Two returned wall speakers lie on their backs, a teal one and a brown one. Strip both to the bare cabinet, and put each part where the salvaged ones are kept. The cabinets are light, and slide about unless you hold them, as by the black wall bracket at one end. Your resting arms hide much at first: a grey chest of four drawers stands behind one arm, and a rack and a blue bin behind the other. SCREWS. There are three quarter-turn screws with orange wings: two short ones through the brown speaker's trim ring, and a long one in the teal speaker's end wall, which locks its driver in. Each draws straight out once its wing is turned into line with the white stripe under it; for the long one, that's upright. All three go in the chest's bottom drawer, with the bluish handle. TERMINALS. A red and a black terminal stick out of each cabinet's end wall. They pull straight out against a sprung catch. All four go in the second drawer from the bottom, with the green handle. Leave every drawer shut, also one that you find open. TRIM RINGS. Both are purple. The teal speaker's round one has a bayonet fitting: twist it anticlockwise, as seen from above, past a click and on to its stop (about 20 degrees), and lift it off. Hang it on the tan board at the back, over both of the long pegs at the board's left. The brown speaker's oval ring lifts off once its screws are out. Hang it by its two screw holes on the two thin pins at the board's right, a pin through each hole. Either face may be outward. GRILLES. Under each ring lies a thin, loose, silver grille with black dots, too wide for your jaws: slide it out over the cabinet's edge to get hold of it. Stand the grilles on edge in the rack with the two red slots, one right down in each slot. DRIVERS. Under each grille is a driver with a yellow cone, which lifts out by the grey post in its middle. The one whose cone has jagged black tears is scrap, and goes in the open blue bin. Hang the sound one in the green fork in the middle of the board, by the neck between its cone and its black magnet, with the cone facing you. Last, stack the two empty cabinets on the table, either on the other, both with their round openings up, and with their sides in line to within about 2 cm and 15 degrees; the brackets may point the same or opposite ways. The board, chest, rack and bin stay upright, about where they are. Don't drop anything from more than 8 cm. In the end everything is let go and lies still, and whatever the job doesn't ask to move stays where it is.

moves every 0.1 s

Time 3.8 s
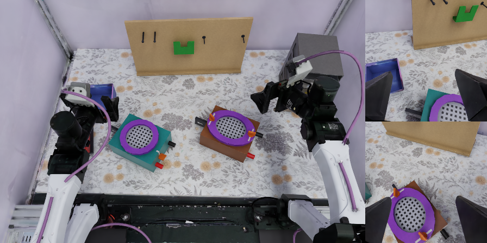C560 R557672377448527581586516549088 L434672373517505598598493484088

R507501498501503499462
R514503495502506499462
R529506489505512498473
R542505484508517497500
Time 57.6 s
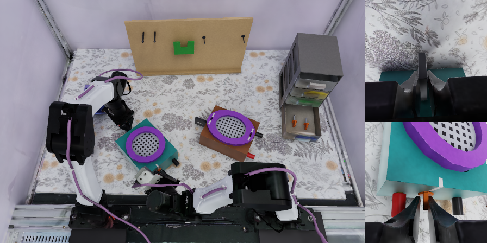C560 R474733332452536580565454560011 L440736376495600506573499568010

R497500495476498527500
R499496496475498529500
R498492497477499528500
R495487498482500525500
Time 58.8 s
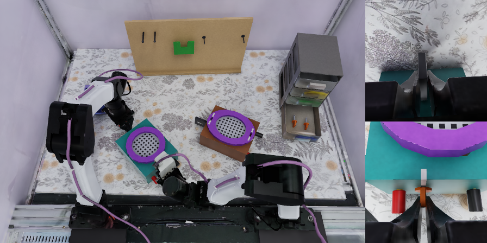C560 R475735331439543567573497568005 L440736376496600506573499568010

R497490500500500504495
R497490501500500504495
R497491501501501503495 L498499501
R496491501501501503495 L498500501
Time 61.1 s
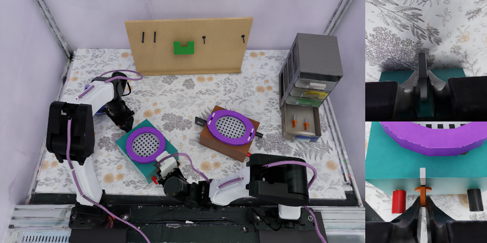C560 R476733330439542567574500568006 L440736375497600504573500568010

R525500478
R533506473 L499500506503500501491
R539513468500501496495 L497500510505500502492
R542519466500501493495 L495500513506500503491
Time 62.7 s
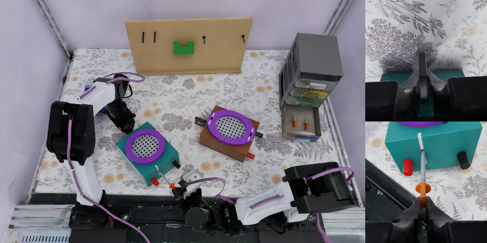C560 R487721314437529572577515562006 L442736372497600501575501566010

R527547487501492477495 L497497511505499501491
R527547487501492477495 L497497511505499501491
R527547487501492477495 L497497511505499501491
R527547487500492477495 L497497511505499501491
R527547487500492477495 L497497511505499501491
R500500500500500500495 L497497511505499501491
L497497511505499501491
L497497511505499501491
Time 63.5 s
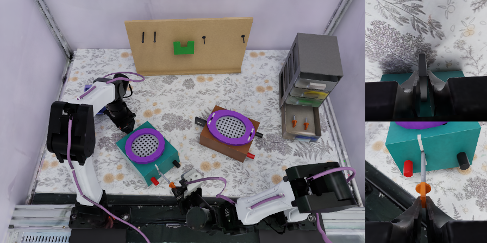C560 R487719314437527573578518561006 L442736373497600502575500566010

R501505497 L497497509504498501491
R501510495500498496495 L497497507503498501491
R501512495500497495495 L498497506503499501491
R501512495500497494495 L498497506
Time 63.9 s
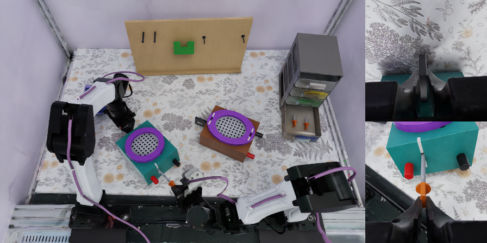C560 R487718315437526574578519560005 L442736374497600503575500566010

R502512494500497494495 L498497506
R502517494500496492495 L498497506
R502522493500495490495 L498497505
R503527493501494488495 L498497505502499500507
R504531492501494487495 L499497505
R505535491501493485495 L499497505
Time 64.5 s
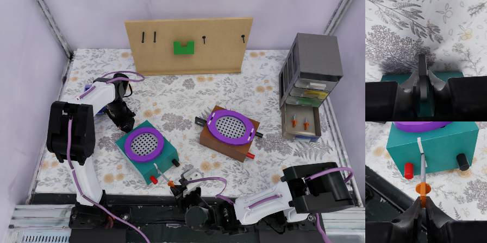C560 R486719315438525574578518559006 L441736374496600504575500566010

R507539491501492482495 L500497504
R509543490501491480495 L501497503
R511546489501490479495 L502497502
R512550489501490477495 L503497501
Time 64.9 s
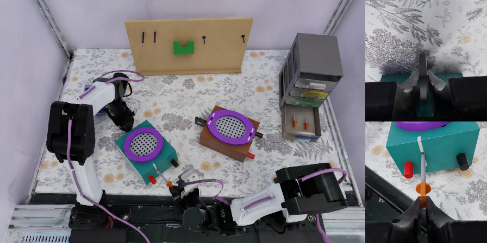C560 R485721315438526574579516560006 L440736375495600505575500567011

R514552489501490476495 L503497500
R515554489500489475495 L503497499
R516554489500489474495 L504498498
R516550490500489475495 L504498497
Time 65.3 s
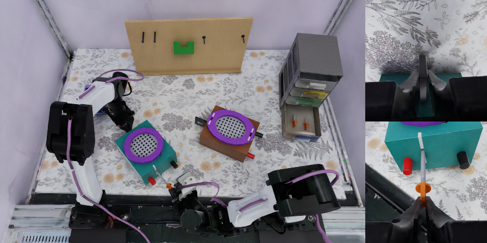C560 R485725314439527574579513560006 L440736376494600507574500567011

R517547490500489476495 L504499496498500497500
R517544490499490477495 L504499495498500497500
R517543490499490478495 L505500495498500497500
R517543490499490478495 L505500495498500497500
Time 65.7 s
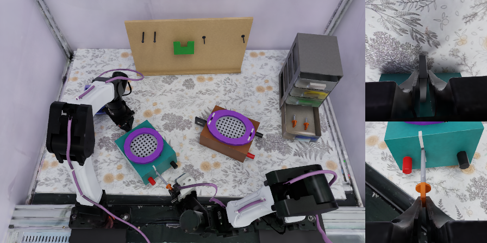C560 R485725314439528574579511561005 L440736376494600507574499567011

R517543490499490479495 L505500495498500497500
R517541491499491480495 L504500495498500498500
R516535492498492482495 L504500495498500498500
R515528493498493485495 L505501494497500498500
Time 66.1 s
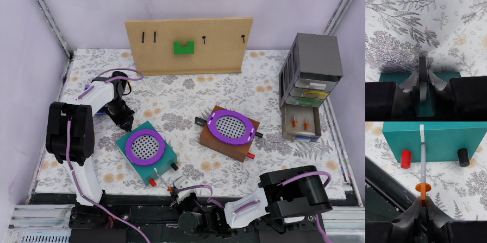C560 R485731314439532572577504564006 L440735376495600507574499568011

R514522494498494488495 L504502494497501498500
R513521494498495489495 L504502495497501498500
R512518496498496491495 L505501495497501498500
R509513498498497493495 L506502494497501498500
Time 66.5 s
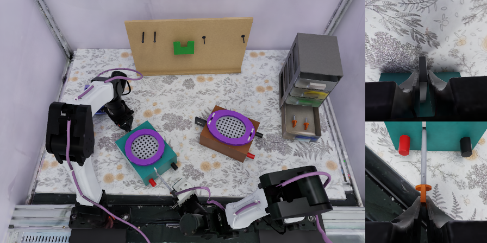C560 R488735312438538569574499567006 L439735377494600508573499568011

R506508500499499496495 L506501494497501498500
R503503502 L506502494497501498500
R501499503 L505501494497501498500
R500497504 L505501494497501498500
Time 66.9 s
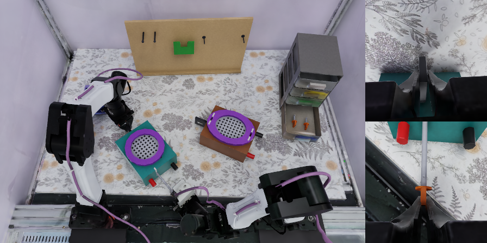C560 R489737311438541567572496569006 L439735377494600508573499568011

R499496504 L505501494497501498500
R499496504 L505501494497501498500
R499496504 L505501494497501498500
R499496504 L505501494497501498500
R499496504 L504501495498501498500
R499496504 L503501495
R499496503 L503501495
R499496503 L503501495
R499496502 L503501495
R499496502 L502501495
R499497501 L502501495
R499497501 L502501495
R499497501 L502501495
R499497502 L502501495
R499497501 L501501495
R499497502 L501501495
R499497501 L500501495
R499497502 L501501495
